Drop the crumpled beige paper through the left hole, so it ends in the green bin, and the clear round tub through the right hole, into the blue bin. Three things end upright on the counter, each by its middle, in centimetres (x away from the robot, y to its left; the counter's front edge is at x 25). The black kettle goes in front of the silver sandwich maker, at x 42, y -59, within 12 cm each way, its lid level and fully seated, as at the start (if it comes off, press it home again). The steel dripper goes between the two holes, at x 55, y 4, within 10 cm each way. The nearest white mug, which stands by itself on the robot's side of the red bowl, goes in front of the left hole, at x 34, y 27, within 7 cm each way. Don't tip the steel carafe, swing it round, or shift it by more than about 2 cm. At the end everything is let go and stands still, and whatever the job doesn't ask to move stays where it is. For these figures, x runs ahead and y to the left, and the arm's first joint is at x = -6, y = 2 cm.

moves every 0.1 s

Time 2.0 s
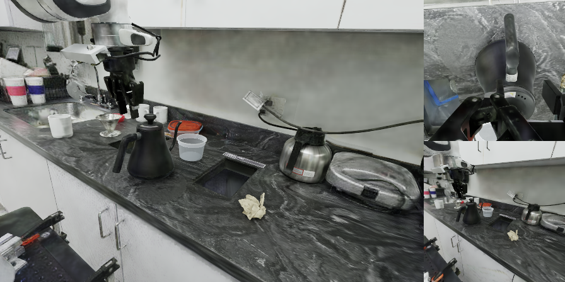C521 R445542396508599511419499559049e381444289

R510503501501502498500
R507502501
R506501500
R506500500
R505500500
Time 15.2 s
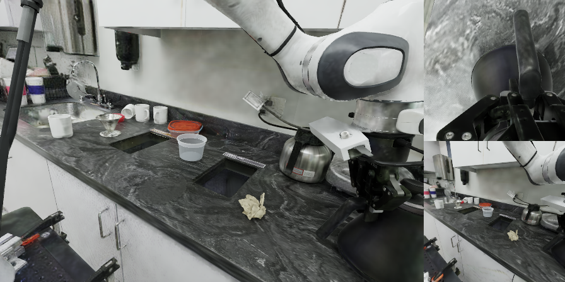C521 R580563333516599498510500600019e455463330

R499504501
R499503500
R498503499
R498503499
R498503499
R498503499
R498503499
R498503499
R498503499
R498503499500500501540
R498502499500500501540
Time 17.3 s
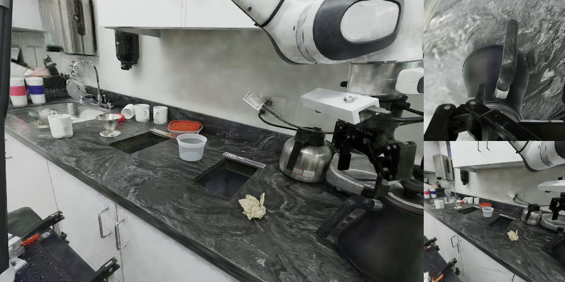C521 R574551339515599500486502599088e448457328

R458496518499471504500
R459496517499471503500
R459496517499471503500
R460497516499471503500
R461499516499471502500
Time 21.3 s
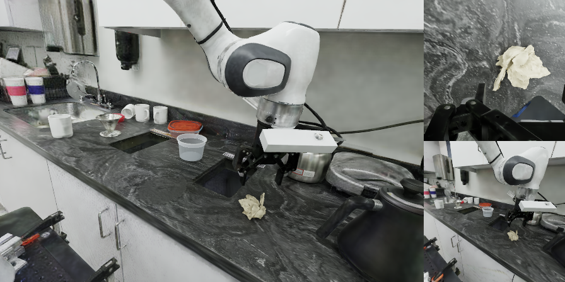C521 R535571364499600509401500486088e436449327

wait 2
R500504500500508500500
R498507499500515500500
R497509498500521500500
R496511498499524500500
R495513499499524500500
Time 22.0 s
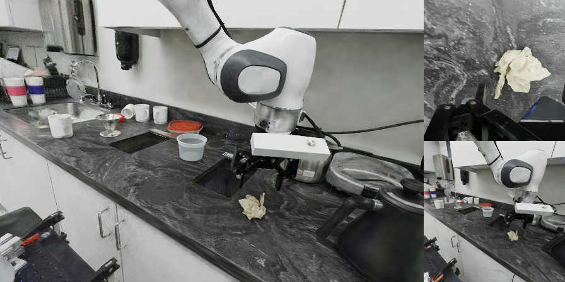C521 R535574363500600509400500504088e436449327

R495515500499523499500
R496522502500517499500
R498526503500511500500
R500528503499506500500
R503527503499504500500
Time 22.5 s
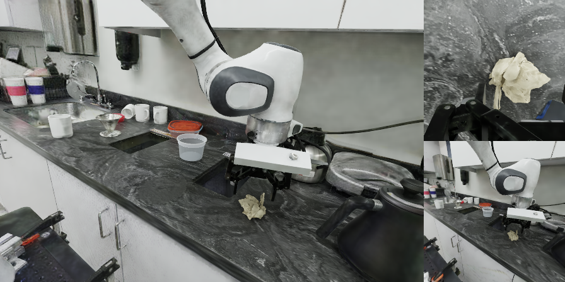C521 R532581363502600509402500519088e437450328

R504524504499503500500
R504520504
R504517504
R505515505
R505515505
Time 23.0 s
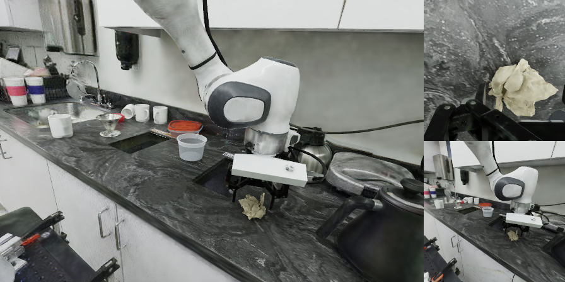C521 R532586362502600509402500520088e439452330

R504515505
R504515506
R504512506
R504509506
R504506505
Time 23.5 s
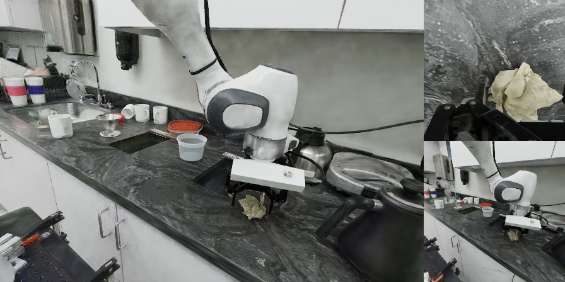C521 R532589363502600509402500520088e441453331

R505505505
R504504505
R504504505
R504502503
R503501502
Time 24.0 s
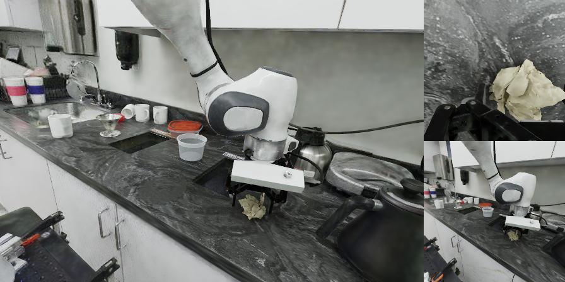C521 R533590364502600508402500521088e442454331

hold
hold
hold
hold
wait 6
R499499499500500500460
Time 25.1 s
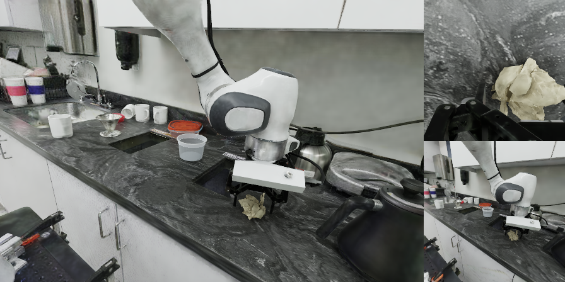C521 R534590364502600509402500521086e442454331

R499499499500500500460
R499499499500500500460
R499499499500500500460
R498500499500500500460
R498501499500500500460
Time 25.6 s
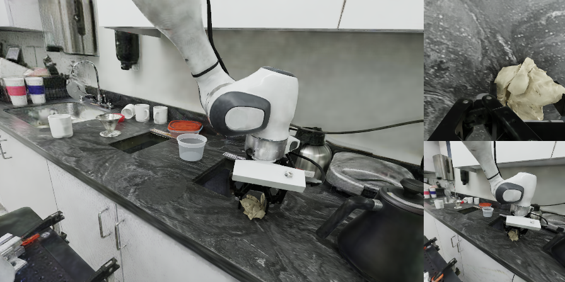C521 R534590364502600509402500521063e442454331

R498501499500500500460
R498501499
R498501499
R498501499
R498501499
R498485499
R498469499
R498469499
R499473498
R499483497
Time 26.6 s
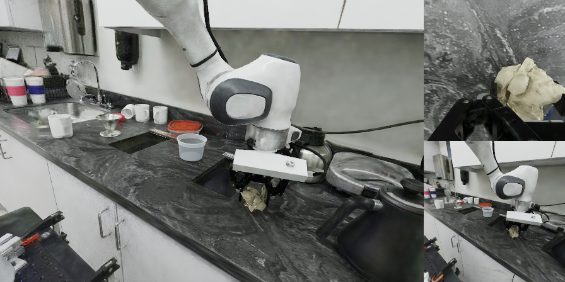C521 R534583365503599510402500522062e439451330

R499492496
R500496496
R501497497
R501497498
R502497500
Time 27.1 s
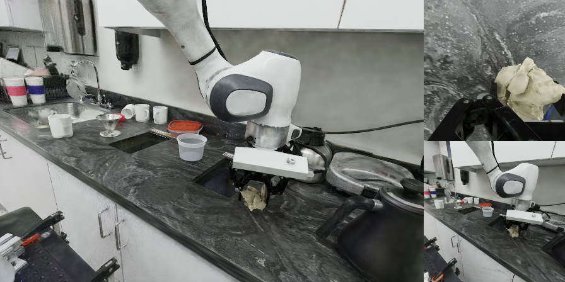C521 R533583364502600509402500521062e438451329

R501497501
R501498502
R501499502
hold
hold
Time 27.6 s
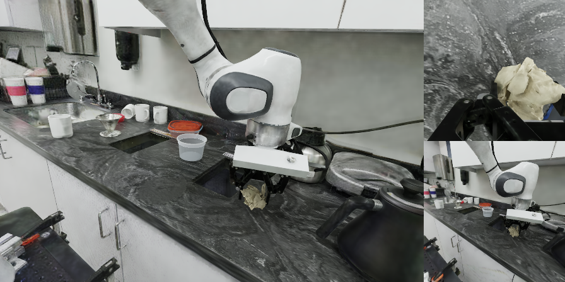C521 R533582364502600509402500521062e438450329

hold
hold
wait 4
R488501508
R476501516501502500490
R464500523
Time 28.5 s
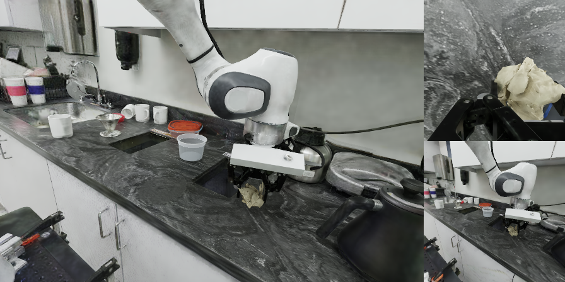C521 R531582366501600508402500522061e437450330

R466499519
R463497520502503498490
R461496520502503497490
R457496522503504497490
R464497517502503497490
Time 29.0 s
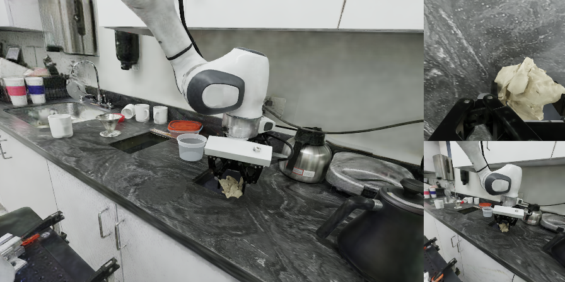C521 R518582375501600509403498525061e431447330

R463496517503503497490
R462496518503503497490
R458496521503503497490
R465496517502503497490
R464496519503503497490
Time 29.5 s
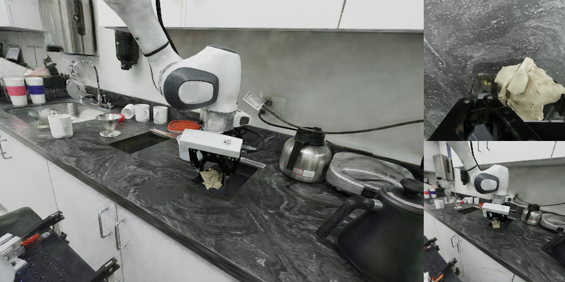C521 R506582383501599511404498528061e424445330

R463496519503503496490
R460497522503503496490
R467497517502503497490
R466496518502503497490
R466496520502503497490
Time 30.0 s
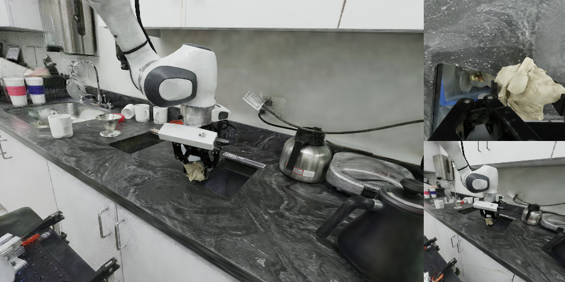C521 R494581391503599512405499532061e419443329

R463496523503503496490
R469497518503502497490
R468497520503502497490
R468496521503503497490
R465496526503504496490
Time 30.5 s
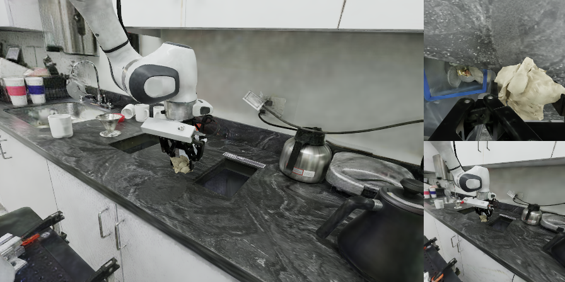C521 R482581400504599513406499535061e415442329

R471497520502503497490
R470497521502503497490
R470497523503503497490
R468497527503503497490
R473497521503502497490
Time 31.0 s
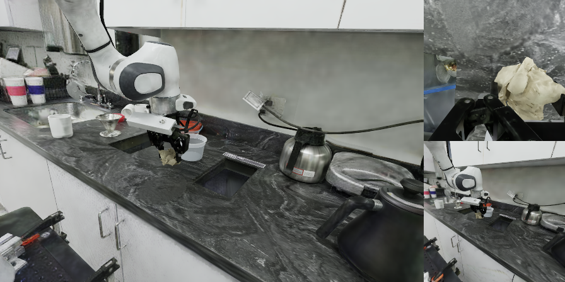C521 R471580410506599514408500538060e412442331

R473497523503502497490
R473498525503503497490
R469498530503503497490
R475499525503502498490
R475499529503502499490
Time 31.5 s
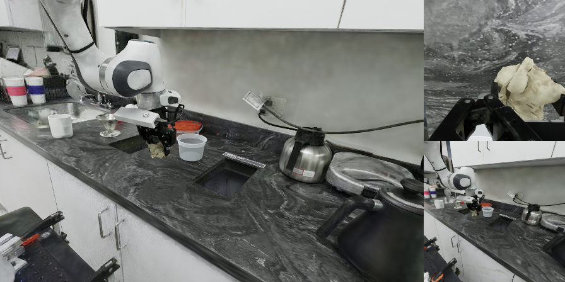C521 R460579419508598515409501541060e410442332

R476499532503503499490
R474500538504503498490
R478502532503502499490
R477503535503502499490
R477504537503503500490
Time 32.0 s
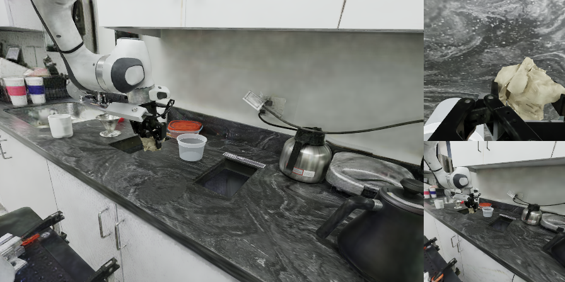C521 R451578429510598517410502544060e410443335

R474503543503503500490
R479504535503502500490
R478504537502502500490
R477504538502502500490
R474504542502503500490
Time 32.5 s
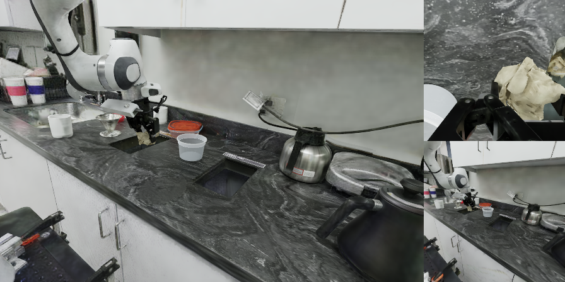C521 R443577442512597519412502548060e410444341

R478504534
R478504534501502501490
R478504536501502500490
R475504540501503500490
R480504533
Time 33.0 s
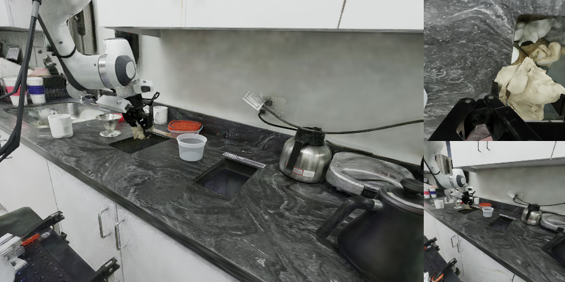C521 R434577454513597521414501551060e410447347

R481506532
R485507529500502500490
R486507527
R487507525501502500490
R490507518
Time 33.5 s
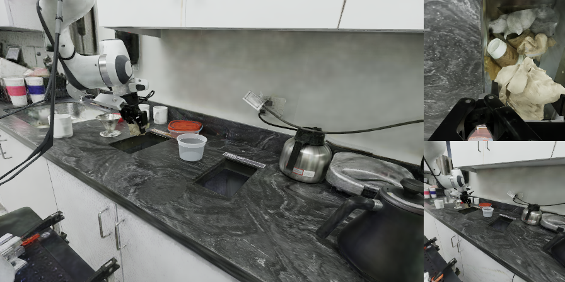C521 R428577463514597522415500553059e410450353

R494511513
R497513508
R498515506
R498515506
R497514507
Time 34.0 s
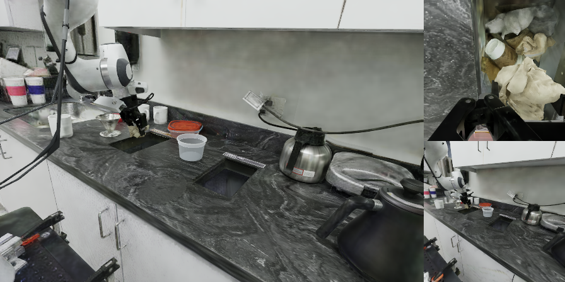C521 R427581465514597521416501554059e410452356

R496514507
R496513508
R496511507
R497508507
R497506506
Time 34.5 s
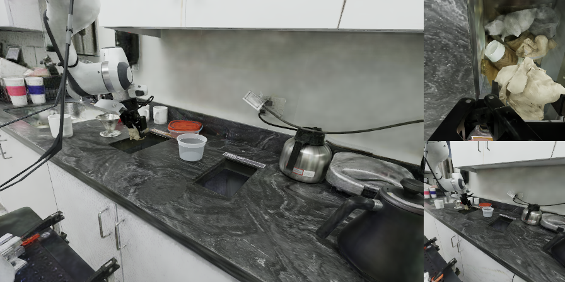C521 R427583465515597520416502554059e411453358

R497504506
R497504506
R497504506
R498504504
R499503503
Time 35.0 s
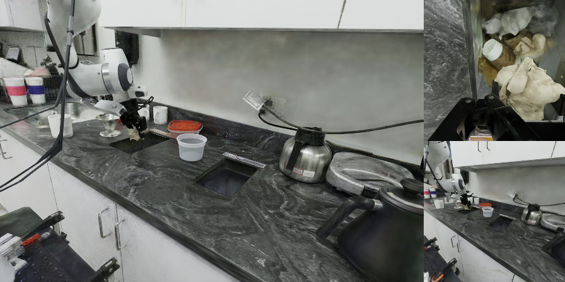C521 R426584466514597522415500553059e411454359

R499501502
R500500501
hold
hold
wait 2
R500499499500500500529
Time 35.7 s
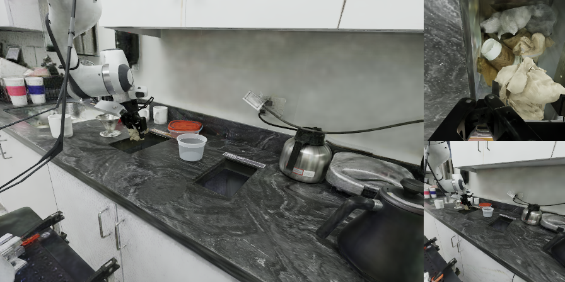C521 R426585467514597522415500553059e411454359

R500499499500500500529
R500499499500500500529
R500499499500500500521
R500499499500500500511
hold
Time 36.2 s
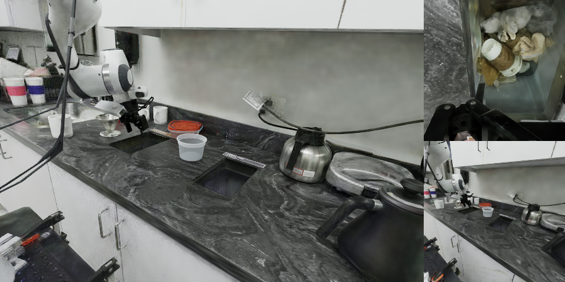C521 R426585467514597522415500553088e411454359

hold
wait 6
R494489496
R488478493499499500500
R471468490498497500500
R454461484496494501500
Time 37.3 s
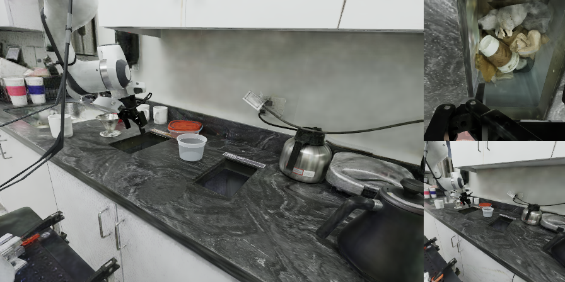C521 R423579468514596523414500552088e409452357

R445464482495493501500
R444469482495493501500
R449474483495493501500
R466485485496495501500
R468488488496495502500
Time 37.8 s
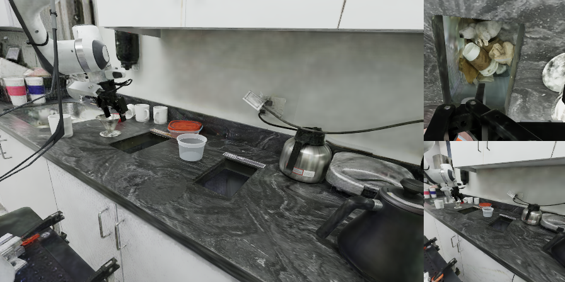C521 R405568465512597522411501546088e403447349

R465489490496495502500
R458488491495494502500
R465490492495495501500
R463489495495494501500
R461489498496494502500
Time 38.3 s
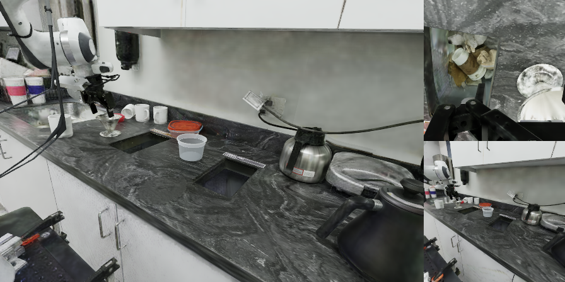C521 R392565464511597520408502540088e400446347

R455489500496493502500
R464492499496495502500
R462493500495494502500
R460494502495494502500
R453494504495494502500
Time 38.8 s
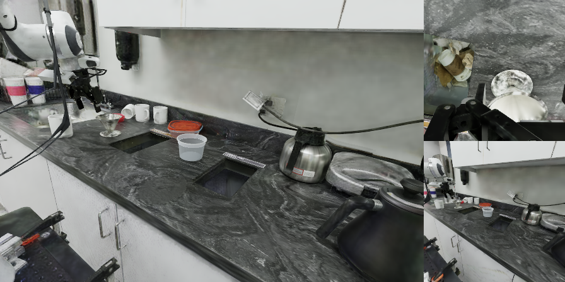C521 R379561464509598519406502534088e398446347

R462497504495495503500
R459500506495495503500
R458502508495495503500
R454502509495495503500
R461503508495496503500
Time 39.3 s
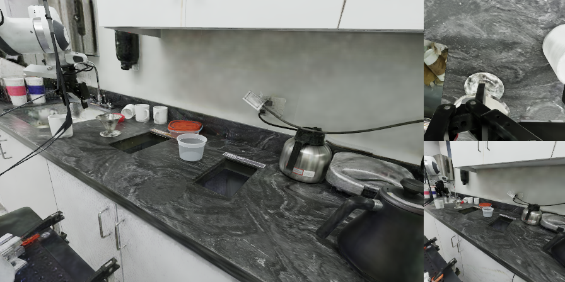C521 R365559465507598518404501527088e395448350

R464503508495496502500
R470504507496497502500
R472504507496498502500
R475504506496498502500
R478504505496498501500
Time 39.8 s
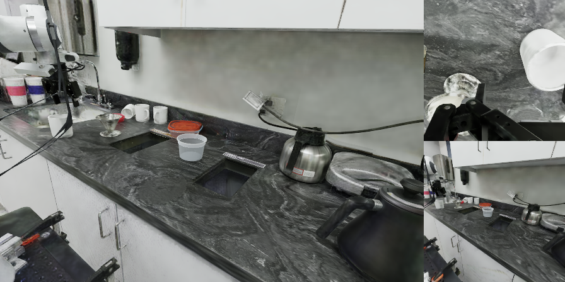C521 R355559467505598517403501523088e394450353

R481504505496499501500
R483503504497499501500
R485503504497499501500
R486503504497499501500
R486504503497499501500
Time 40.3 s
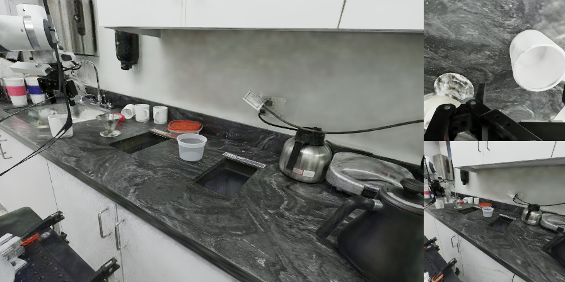C521 R351559468504599516402500521088e393451355

R488504503497499501500
R491504502497500500500
R493504501497500500500
R495503501
R496503501
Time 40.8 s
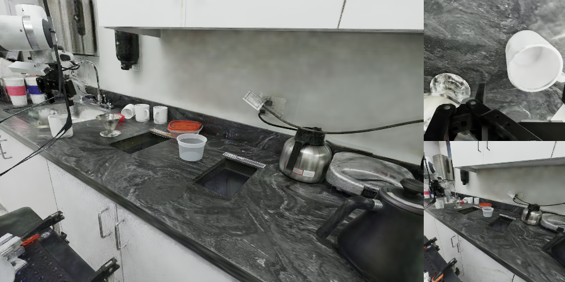C521 R350559468503599515402500521088e392451356

R496503501
R496503501
R497503502
R499502501
hold
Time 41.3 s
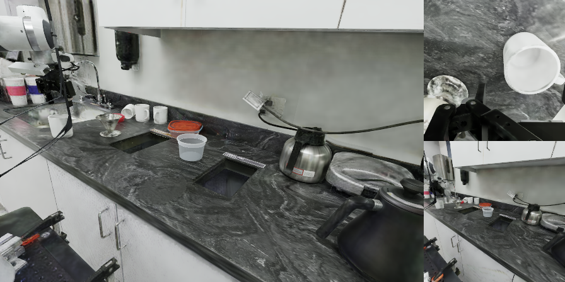C521 R348560469503599513402501521088e392453358

hold
hold
hold
hold
hold
hold
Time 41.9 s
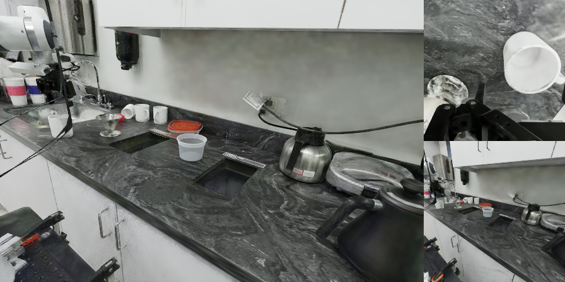C521 R348560469503599513402500521088e393453358

hold
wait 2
R507509496500500500460
R513519494500500500460
R512519494500500500460
R509523498501500501468
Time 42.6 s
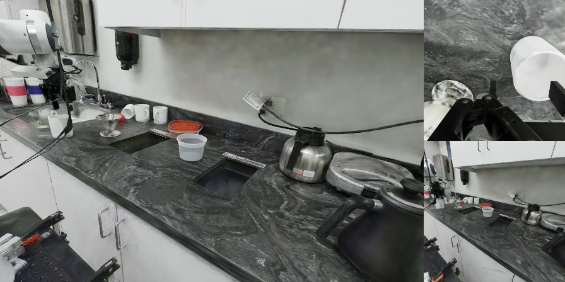C521 R351563467504599512402502522058e393453358

R504524502502499501478
R502525504502499501488
R501525505
R501522506
R500517506
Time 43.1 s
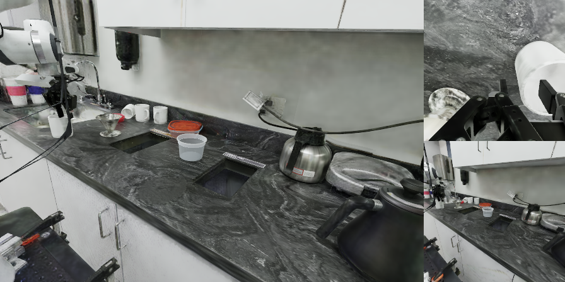C521 R352570467504599512402502521041e394454361

R500514506
R499513506
R499513506
R499514506
R499513506
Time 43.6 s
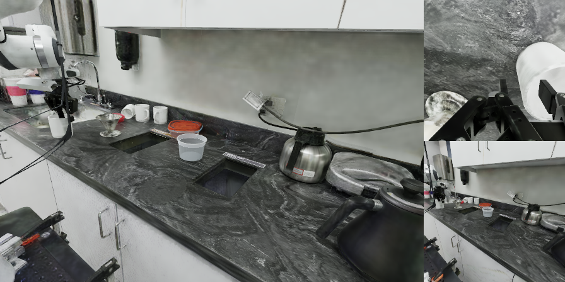C521 R353574467504599512402501521041e394456362

R499511506
R499508505
R499506505
R498504505
R498504505
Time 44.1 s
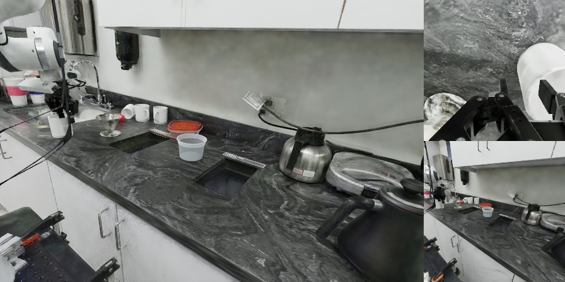C521 R353575468504599512402501521041e394456363

R498504505
R499504504
R499504502
R500502501
hold
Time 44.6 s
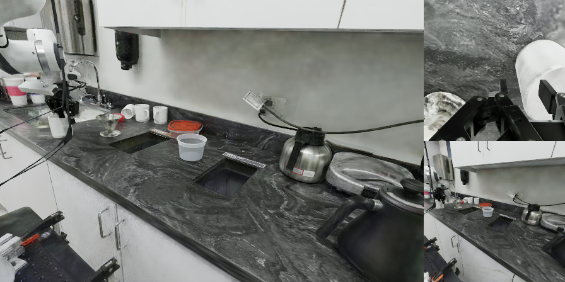C521 R352576469503599513402500521041e393457364

hold
hold
hold
R500499499500500500460
R500499499500500500460
R500499499500500500462
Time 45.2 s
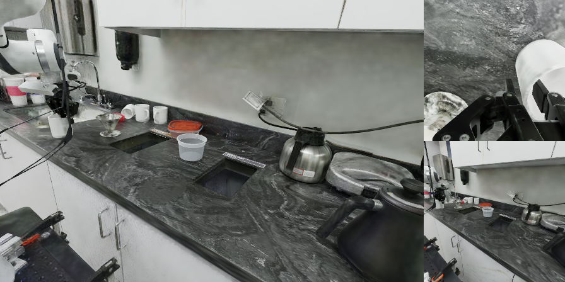C521 R352576469503599513402500521022e393457364

R500499499500500500472
R500499499500500500483
R500499499500500500492
R500499499500500500492
R500499499500500500492
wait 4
R500483499
R500467499
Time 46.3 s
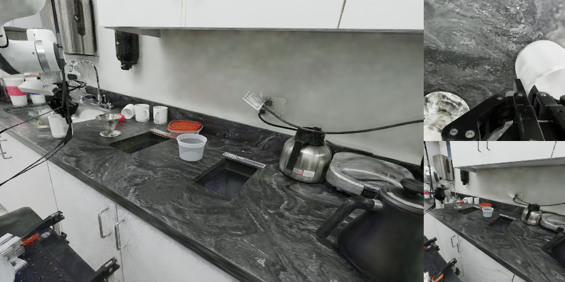C521 R352576469503599514402500521008e393457363

R500468499
R500472498
R499482497
R499490497
R499495498
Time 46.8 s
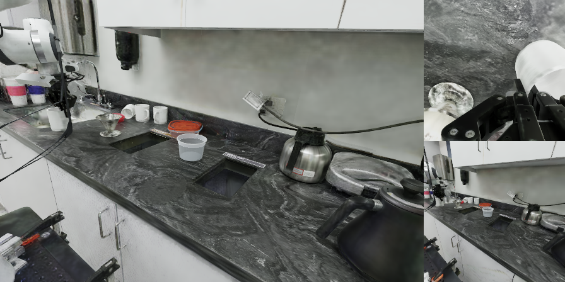C521 R352568469504599514402501522008e393454360

R500498500
hold
R500499502
R499499502
R499499502
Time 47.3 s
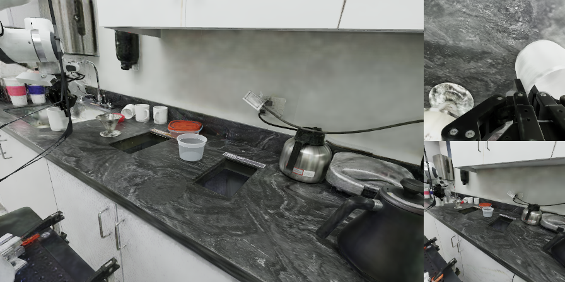C521 R353568468503599513402500521008e394454360

R499499502
R499500502
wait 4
R511501492
R524501483
R535501474
R543500468
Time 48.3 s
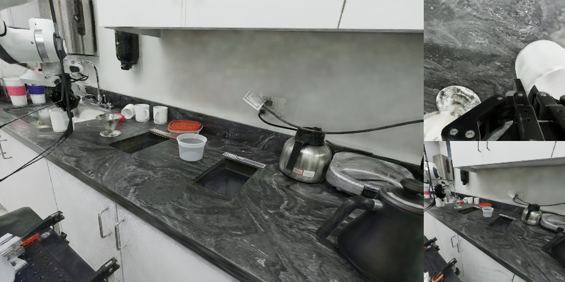C521 R358569466503599511402501521008e395452358

R545497464
R544496462
R543496461
R543496461503500500492
R543496461503500499492
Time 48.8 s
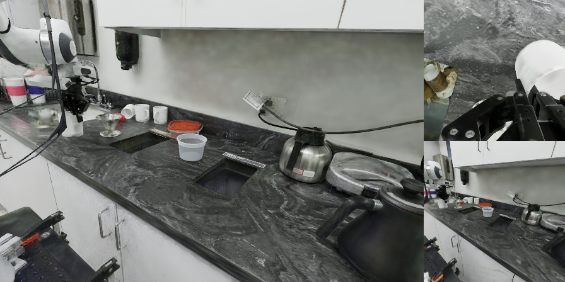C521 R373569455503599510402500521008e398447348

R532496471503500499492
R532496471504500499492
R534496471504500500492
R540497468504500500492
R545497466504500499492
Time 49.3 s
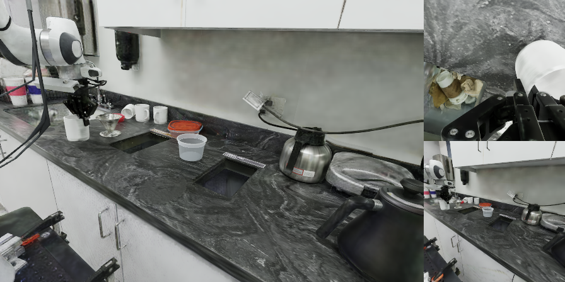C521 R385569446502599510402500521008e398443339

R547496465504500499492
R546496464504500499492
R545496464504500499492
R542496466504501499492
R538496470504501498492
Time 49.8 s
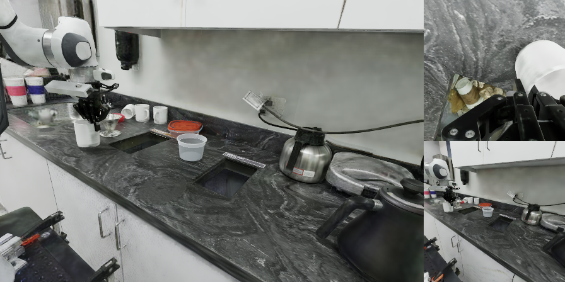C521 R401569435502599510402500521008e397440329

R529496476504500498492
R521502482504500499492
R515507487503500499492
R513510490503500499492
R512511492503500499492
